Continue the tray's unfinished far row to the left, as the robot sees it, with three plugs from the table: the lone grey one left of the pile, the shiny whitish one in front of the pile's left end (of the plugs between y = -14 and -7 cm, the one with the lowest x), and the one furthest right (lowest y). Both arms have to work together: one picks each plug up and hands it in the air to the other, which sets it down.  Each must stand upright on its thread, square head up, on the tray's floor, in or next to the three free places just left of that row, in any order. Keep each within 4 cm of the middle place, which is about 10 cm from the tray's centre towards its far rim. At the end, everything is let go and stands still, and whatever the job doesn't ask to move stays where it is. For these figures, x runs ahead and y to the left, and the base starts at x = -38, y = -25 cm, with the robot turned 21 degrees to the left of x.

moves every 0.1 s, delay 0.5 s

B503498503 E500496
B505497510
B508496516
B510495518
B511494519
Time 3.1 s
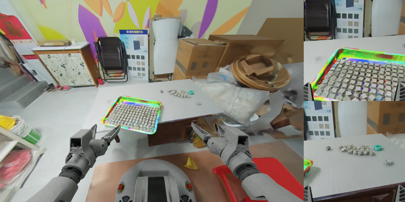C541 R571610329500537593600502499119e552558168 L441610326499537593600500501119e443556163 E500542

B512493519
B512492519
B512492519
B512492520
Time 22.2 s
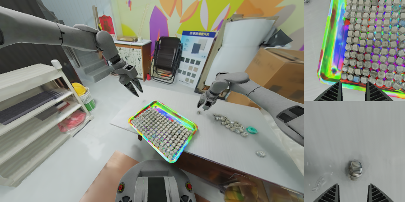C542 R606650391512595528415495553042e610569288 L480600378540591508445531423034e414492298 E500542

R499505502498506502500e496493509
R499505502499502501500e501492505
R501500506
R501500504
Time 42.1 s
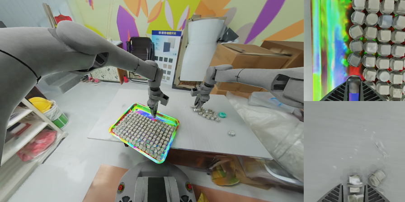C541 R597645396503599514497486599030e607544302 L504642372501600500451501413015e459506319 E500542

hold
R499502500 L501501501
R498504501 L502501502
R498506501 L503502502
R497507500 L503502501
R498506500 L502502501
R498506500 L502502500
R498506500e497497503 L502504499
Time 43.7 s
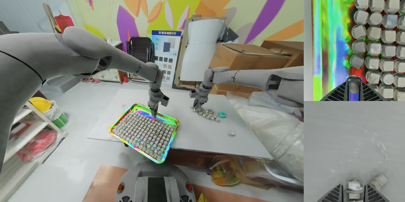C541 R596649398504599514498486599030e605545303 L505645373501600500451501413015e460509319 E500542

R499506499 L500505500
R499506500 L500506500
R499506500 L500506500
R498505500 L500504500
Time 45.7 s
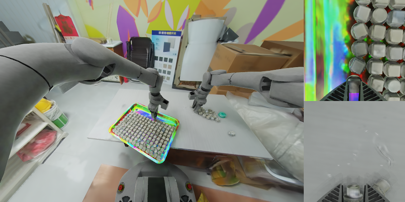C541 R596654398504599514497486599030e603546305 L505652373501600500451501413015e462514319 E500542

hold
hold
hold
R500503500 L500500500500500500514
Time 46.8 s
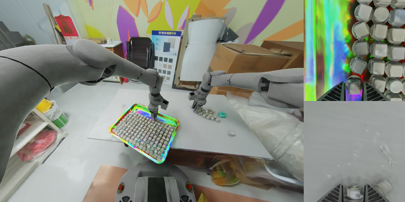C541 R596656398504599514497486599030e602547305 L505653373501600500451501413024e462514319 E500542

L500478502
L499483503500500499500
L499485501500501498500
R500500501500501501481 L499485501500502497500
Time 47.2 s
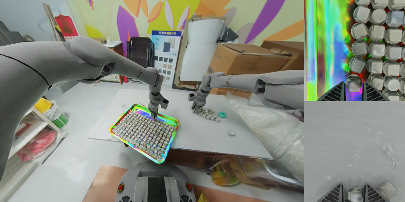C541 R596659398504599514498486599030e601548305 L506649372501600500451500413024e461512319 E500542

R500500501500501501481 L499487501500502497500
R499500501500500500492 L499489502
R498500501500500500493 L500491502
R499500500500500500493 L500492501501501498500
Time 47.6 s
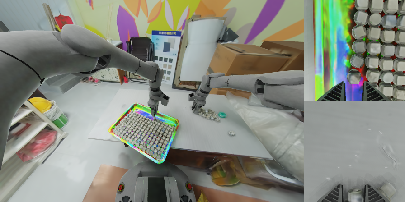C541 R596659398504599514498486599031e600549305 L505642373501600500450501413024e459507319 E500542

R501500500500500500493 L500493500e490496500
L500492502
L498494502500501499500
R501499500500500500504 L498495501
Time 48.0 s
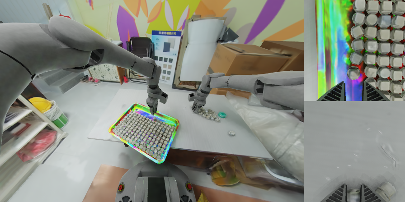C541 R596659399503599514498486599019e600549305 L504638373504600500449502414024e455504319 E500542

L500496501
R500500500500500500490 L500497501
R499500500500500500504 L500498501
L500498501
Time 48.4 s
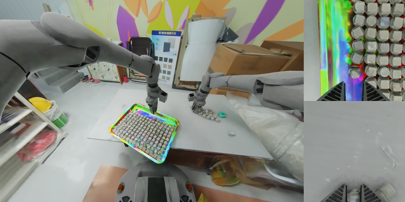C541 R596659399503599514499486599019e600549305 L504636373506600501448504415024e453502318 E500542

hold
hold
hold
R501494499 L498494501500501499500
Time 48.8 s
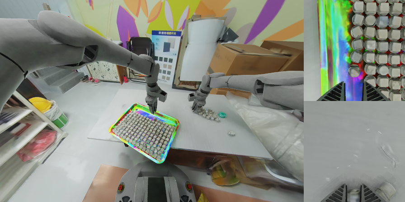C541 R596659399503599514499486599019e600549305 L504635373506600500448504415024e452502318 E500542

R500489499 L496488501500502498500
R500482499504493497500 L494485503500502497500
R500479499508486494500 L492484503500502497500
R496477499510484494490 L491484504500502497500
R493477500511484494490 L491484504500502497500
R489478499511484494504 L490485504501501498505
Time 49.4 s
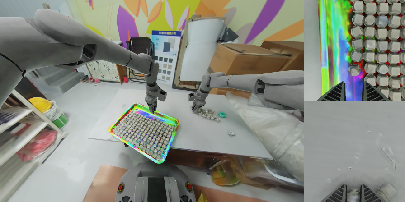C541 R595657398503599514499486599019e603547304 L503633374507600500446504416024e450501318 E500542

R486479498510484494500 L489486504501501498505
R482481498510484494500 L489486504500502497500
R479482498511484494500 L488487504500502497500
R475483497510483494500 L487487505500502498500
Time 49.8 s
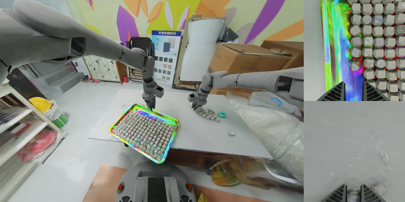C541 R592648397507596529472474593019e613540297 L500626375512599500444507418025e444497317 E500542

R473484496510483495500 L487487504500502498500
R471485496510484495500e509504485 L488488505500501498500
R470487495510484494500e507506486 L487488505500501498500
R468492491509484494500 L487489505501502497500
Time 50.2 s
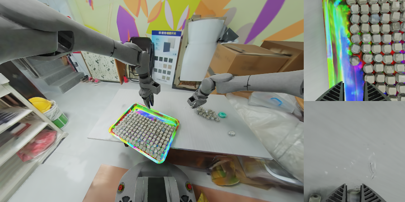C541 R586642397508590542452466581019e619537291 L497621376515599500442509419028e439494316 E500542

R466494489508484494500 L487489506501502497500
R464493492509484494500 L488490505
R463492494509484495500 L488490505500501498500
R475495496505490497500 L492494504
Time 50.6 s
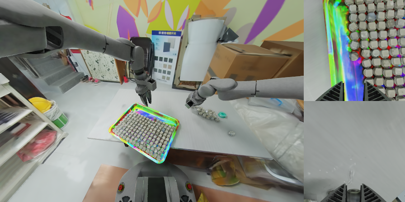C541 R574635397503582557431461561019e623536285 L493616377518598499440511421028e434493314 E500542

R475497495505490497500 L492495504500501498505
R469495495508486495500 L492494504500501498505
R475498494506489496500 L493495503e500496498
R474499494505490496500 L494496503500501498500e501495498
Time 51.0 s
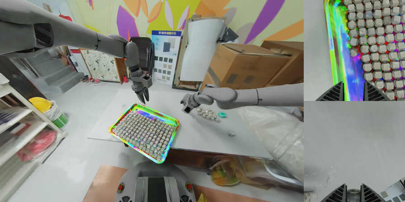C541 R561631394496574567416461539019e624538283 L489612378522598499438513423028e430492313 E500542

R468497493507487495500 L494493505501502498500
R474500493505490497500e498508500 L496495504
R474500493505490497500e498509500 L494497503500500498500
R468501491506487495500 L492497503500501498500
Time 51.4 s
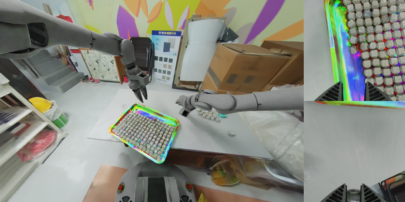C541 R551629393490569572410463522019e623538284 L485610379524597499437514423032e428492312 E500542

R475504491504489495500 L493498503
R473503492505489495500 L495500502500501498500
R467501492507486494500 L495500502500501498500
R475503492505489496500 L496500502e502499501
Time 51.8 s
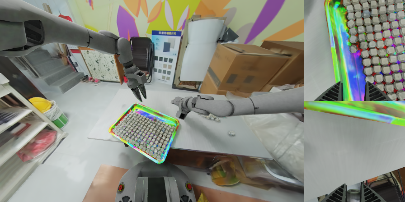C541 R540626392482562577406467505019e622540285 L484608380526596499436517425032e428491312 E500542

R474503493505489496500 L496500502500501498500e504499501
R468502493507486494500 L497499503501502497500
R475504493505489495500e496507504 L498499503
R475504493505489495500e496508503 L498501502500501498500
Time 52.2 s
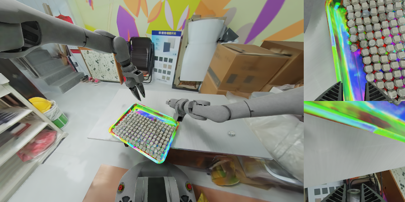C541 R528625390473556579404474486019e621541287 L482607381529596499435518426032e427492312 E500542

R469504492507485494500 L497503502
R478504493504489496500 L497503501499501499500
R479505494505490496500 L499504501500501498500
R471503494508486494500 L500506500500502497500
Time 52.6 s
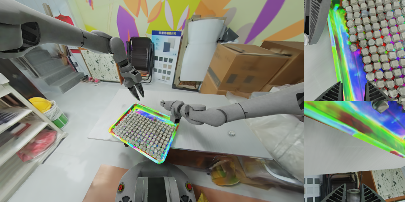C541 R516623388463550579407483467019e618542290 L481606382531595498434521428032e426492312 E500542

R466504491509483493500 L501508500500502497500e503506503
R470504492508484493500 L501509501e505506504
R482504495505489495500 L502505501500501499500
R485504497504490495500 L502503500
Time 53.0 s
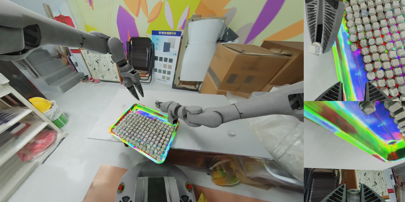C541 R508623387455545577412491454019e616544292 L480607382533594498433522429032e426494312 E500542

R485504496505490495500 L501502500
R485503496505490496500e496504503
R490504496504493497500e498504501
R493505498503495497500
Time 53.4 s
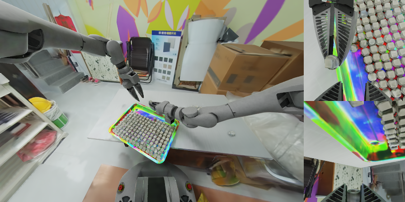C541 R496623385443541571423503437019e613544296 L480609382535594497432524431032e427495313 E500542

R493505497503494497500
R494505496502494497500
R496504498502495497500
R495503498502496497500 Le506497501
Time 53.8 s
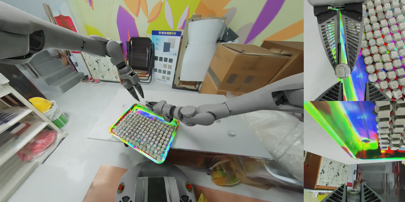C541 R490622384437539567431511428019e612544297 L480609382536593497432524431032e427496313 E500542

R496504498502496497500 Le506497501
R496504497502495498500 L500497501
R498505498501496498500
R499503499
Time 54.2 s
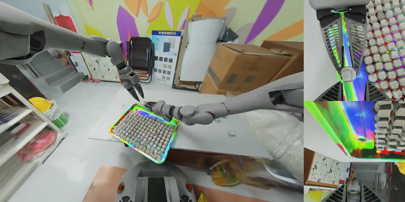C541 R487622383433538564437517424019e611544298 L481610382536593497432524431032e427496313 E500542

R500503499
R501503499
R501503498
R501503498
